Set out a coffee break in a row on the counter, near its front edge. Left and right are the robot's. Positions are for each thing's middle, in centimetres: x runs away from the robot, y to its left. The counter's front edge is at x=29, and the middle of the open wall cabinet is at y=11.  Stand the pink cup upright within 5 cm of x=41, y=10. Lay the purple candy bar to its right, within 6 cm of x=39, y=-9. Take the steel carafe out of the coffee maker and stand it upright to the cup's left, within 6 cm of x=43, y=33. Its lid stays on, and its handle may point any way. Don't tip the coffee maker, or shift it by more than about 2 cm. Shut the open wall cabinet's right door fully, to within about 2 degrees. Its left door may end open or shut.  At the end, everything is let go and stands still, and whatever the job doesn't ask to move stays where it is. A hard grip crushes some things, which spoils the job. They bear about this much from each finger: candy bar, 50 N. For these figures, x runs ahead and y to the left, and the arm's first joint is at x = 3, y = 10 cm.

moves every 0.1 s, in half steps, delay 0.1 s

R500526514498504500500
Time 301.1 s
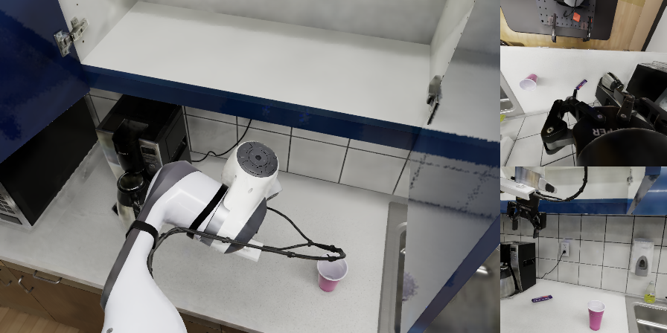C550 R483708378478594526406472520088e448654251

R501552528496508500500
R501572540496512498500
R500586550494514497500
R500590554494516497500
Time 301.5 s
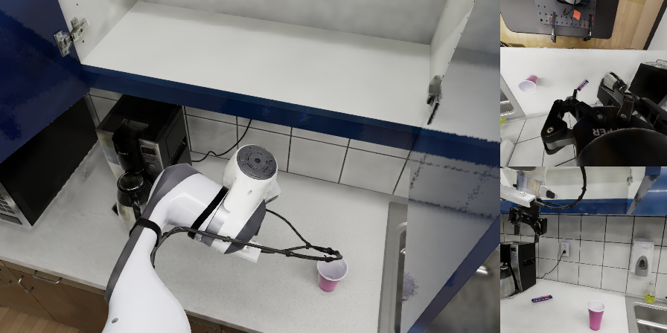C550 R483715380479594525407473523088e449652254

R498586554494516499500
R498584554494516499500
R498584556496516500500
R496580554496516500500
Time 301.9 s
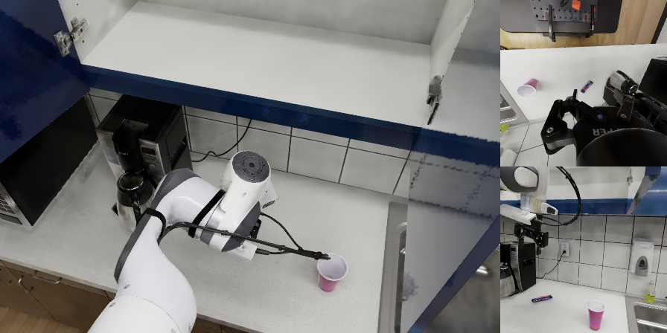C550 R484728387482596523408475530088e450646262

R496582556496516500500
R495582558494518499500
R496574554496516500500
R498576556494516499500
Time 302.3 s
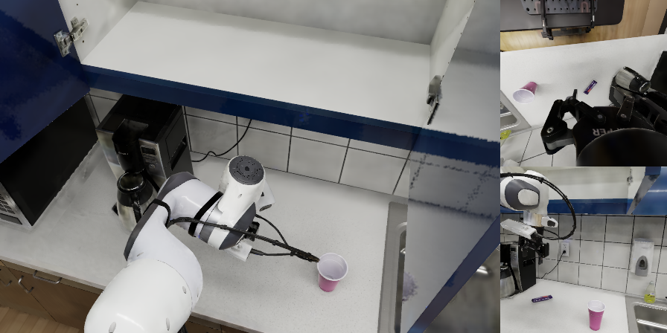C550 R484740393484596522410477537088e453641272

R499578560494518499500
R499574560494518497500
R498574566494518497500
R498574572494518499500
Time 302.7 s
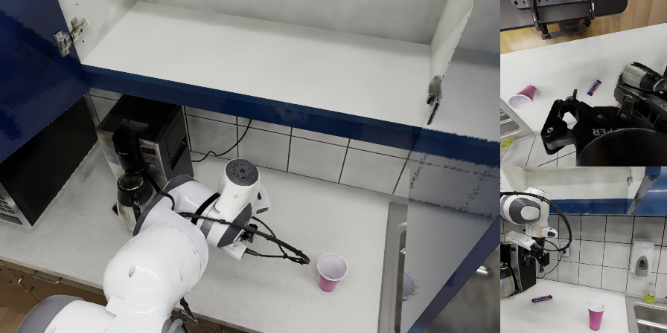C550 R484750399487597520412479543088e456637284

R499570574494518499500
R501572579494520499500
R501576581492520499500
R501576583492520499500
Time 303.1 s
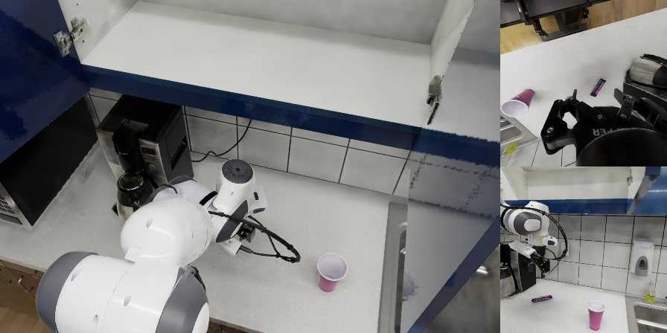C550 R484762407490598518416482551088e460635301

R500578585492522499500
R502578589494522499500
R502580589494522499500
R502558571496516498500
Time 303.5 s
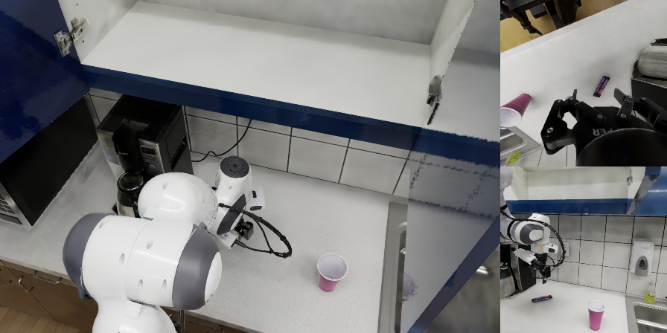C550 R484773416492599514421485560088e463637318

R502558571494516497500
R503558575494518497500
R505564583493520495500
R504552569494516495500
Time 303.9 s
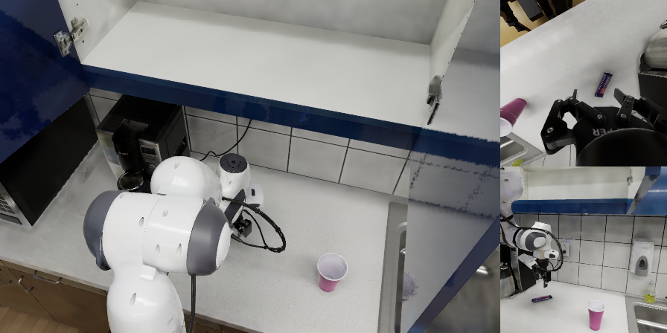C550 R484782424493599511426487567088e465641332

R506558571494516495500
R508562573494518495500
R511564578494520495500
R510570584493522495500
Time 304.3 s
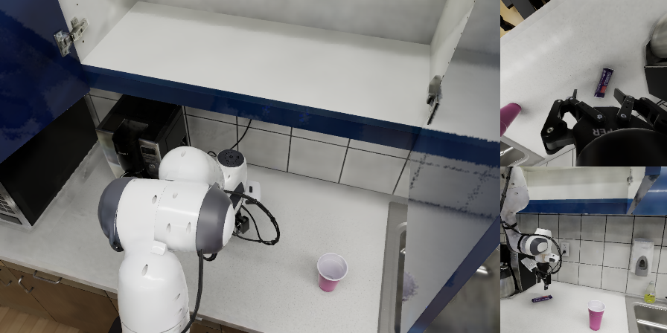C550 R483790432495600508432491573088e466647344

R510576586493522495500
R510576586491520495500
R511578582491520495500
R511576578489520495500
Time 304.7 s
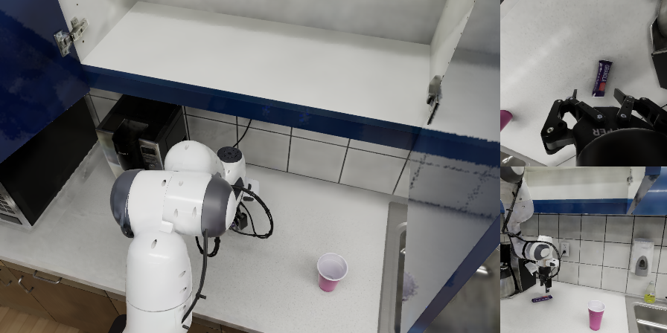C550 R484800442497600506440493579088e466655356

R512570572489518495500
R511562564491516495500
R510554550493512495500
R508546535494508495500
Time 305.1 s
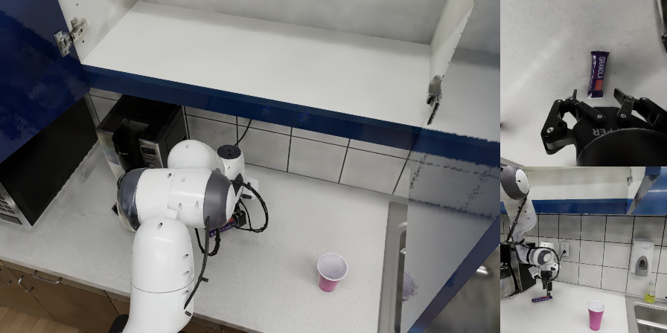C550 R484810451498600503446497584088e465665366

R507538523494506497500
R508530517494504497500
R507524513496504498500
R507520511496504498500
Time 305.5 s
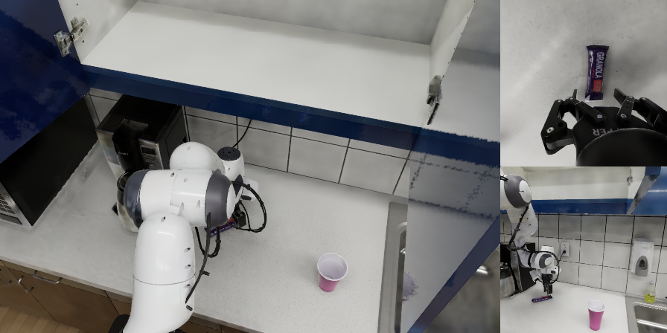C550 R484816454499600502448498585088e465671370

R505518511
R505518511
R505516511
R505512511
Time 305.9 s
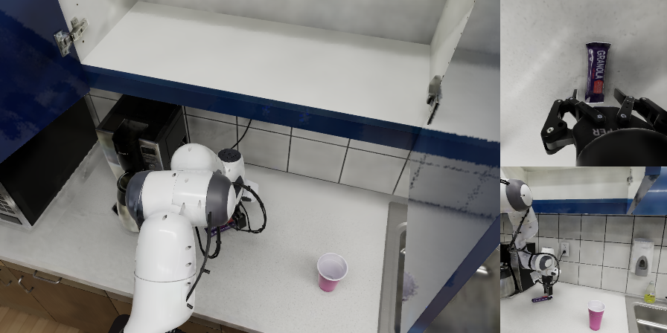C550 R485819454499600501448499586088e465674371

R503506510
R503502508
R503500508
R503498506
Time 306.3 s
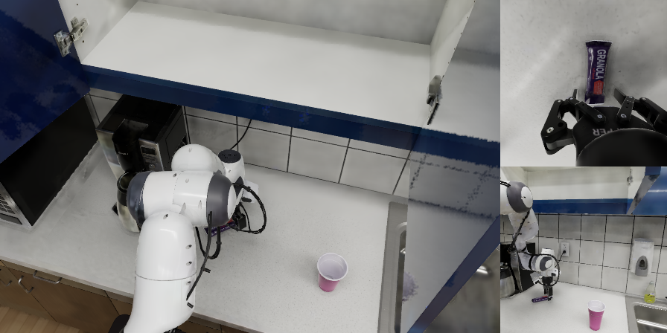C550 R485821455499600501448499586088e465675372

R503498506
R504498504
hold
hold
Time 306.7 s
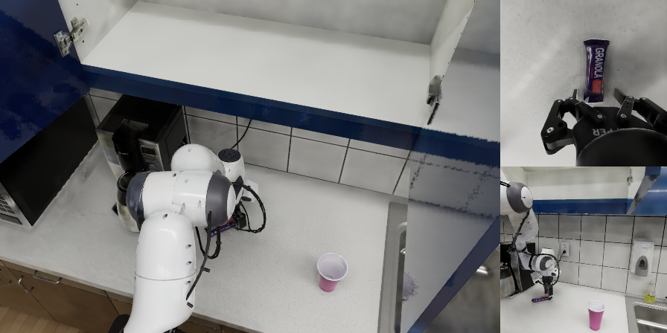C550 R485820455500600501449499586088e465675372

hold
hold
hold
hold
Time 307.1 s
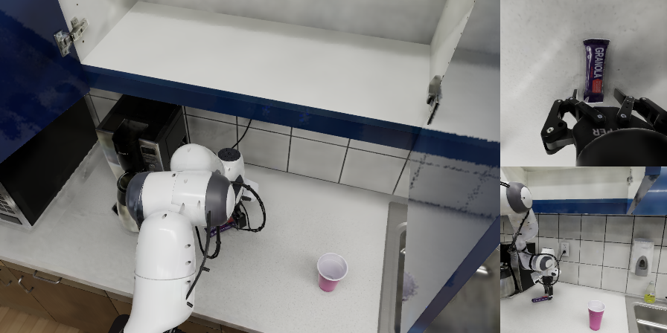C550 R485820455500600500450500586088e465675373

hold
hold
R491504495500502500460
R481508488500506500460
R481508488500504500460
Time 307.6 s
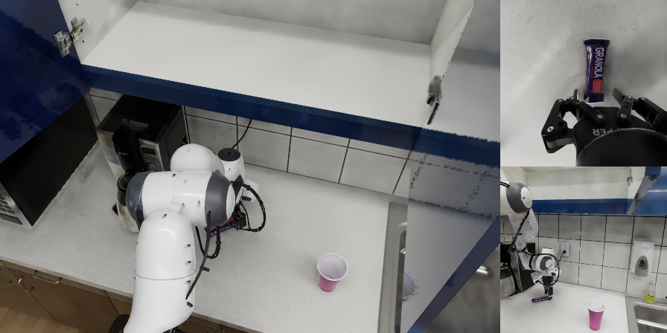C550 R485821455500600500450500587080e465675373

R485506488500504500460
R493502489500502500460
R499502488500502500460
R502506484500500500460
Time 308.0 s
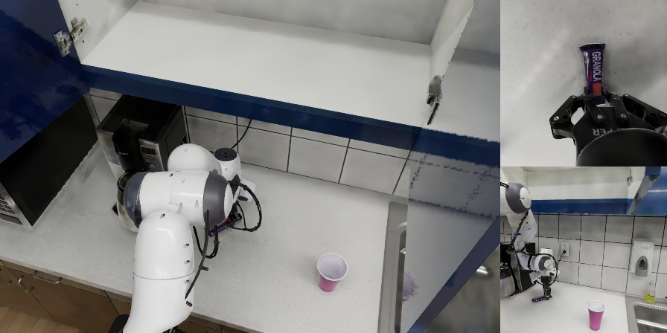C550 R483821456500600500451500587042e464676373

R502508482498500500461
R502506482498500500461
R502506482498500500461
R502486482
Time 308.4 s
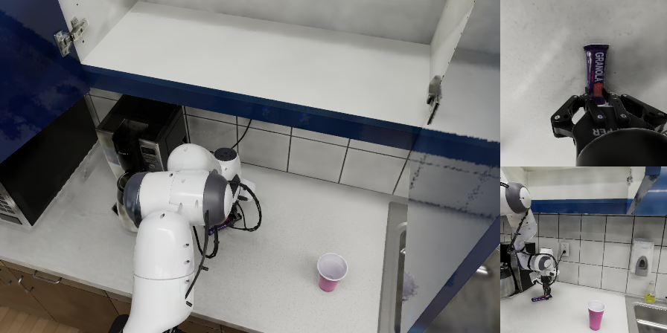C550 R483821456500600500451500587039e463675373

R502466482
R502444484
R497424488
R493430491
R491444491
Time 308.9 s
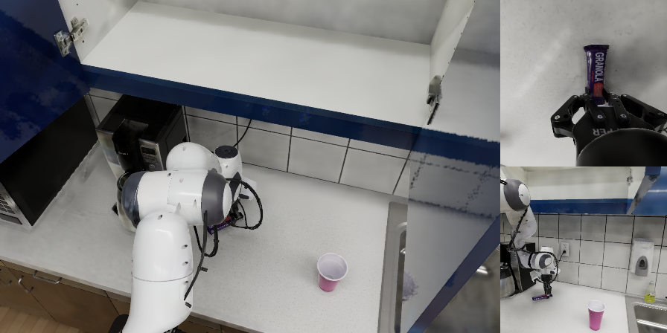C550 R484817455501600499452501588039e463673371

R491464489
R493478489
R495484491
R496488498
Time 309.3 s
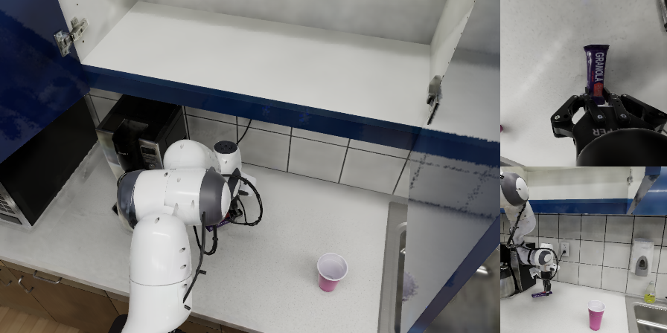C550 R483812454501600499451501587039e463669369

R498492500
R500496502
hold
R502502504
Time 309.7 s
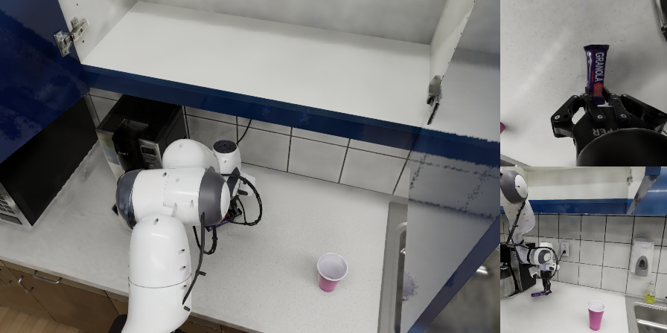C550 R483811453500600499451501587039e463668368

R502502504
R502502504
R502502504
R502502504
R502502504
R502502504
R502502504
R502502504
R502502504
R502502504
R502502504
R500504502
R500504502
R500504502
R500504502
R517504476500488500490
R532502449500476500490
R542502434502470502490
R548496417502462502490
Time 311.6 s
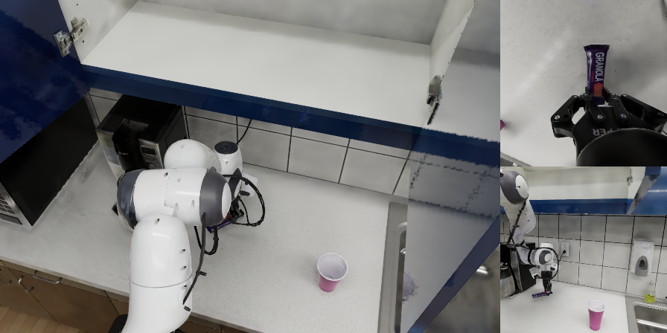C550 R485812451501600498447502585039e464668368

R547490411506458503490
R536482412506458503490
R533480409507458505490
R533478407507456505490
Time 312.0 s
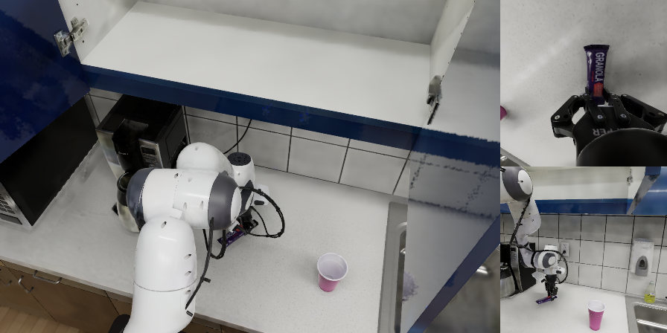C550 R495814441501600497434503575039e469665365

R530478413508458503490
R535480409508456503490
R533480409508456501490
R530480413508458501490
